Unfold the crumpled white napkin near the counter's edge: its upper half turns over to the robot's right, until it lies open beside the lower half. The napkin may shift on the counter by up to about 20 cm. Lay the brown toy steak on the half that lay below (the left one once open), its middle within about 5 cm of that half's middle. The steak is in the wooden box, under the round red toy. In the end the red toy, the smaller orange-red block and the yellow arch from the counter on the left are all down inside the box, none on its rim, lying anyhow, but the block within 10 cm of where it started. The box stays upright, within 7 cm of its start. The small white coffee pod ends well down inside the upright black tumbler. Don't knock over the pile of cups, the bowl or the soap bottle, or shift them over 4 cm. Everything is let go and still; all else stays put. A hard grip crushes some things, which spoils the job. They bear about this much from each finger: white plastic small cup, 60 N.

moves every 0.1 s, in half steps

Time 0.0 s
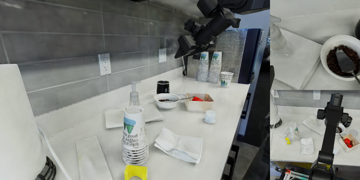C518 R549512409451564559577499564086

R520522497497506497500
R538544494492512497500
R565574490487520494491
R579588489485526493491
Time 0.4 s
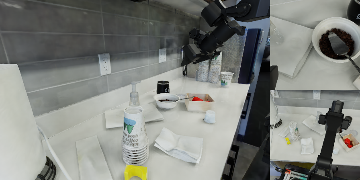C518 R558523407459570559583501556077

R589598487482528492492
R589598485482528492500
R587598486482528492492
R586600484482528492500
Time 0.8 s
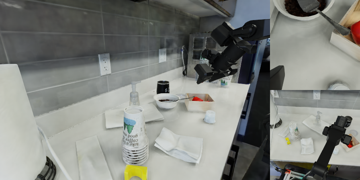C518 R576543404475579556592501539066

R580590486485526493493
R574584487487524494500
R555560492490518495495
R536542495492512497500
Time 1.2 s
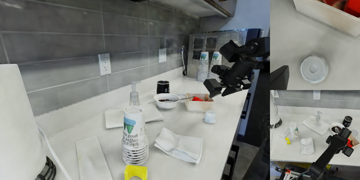C518 R589557402487585552597501524060

R516516498
R506506498
hold
hold
